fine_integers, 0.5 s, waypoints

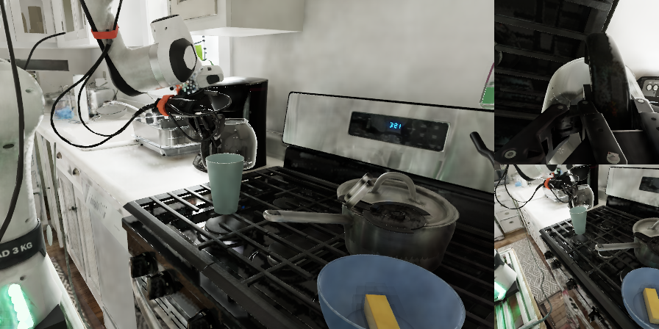R 529 223 156, 41 10 -91, -26 97 -1, 30. Camera -10 -605 379, 60 75 -28, 78 -63 0
52942,22256,15595,-3537,26853,651,2963

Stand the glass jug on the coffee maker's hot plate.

53657,39401,15251,-1630,26909,299,0
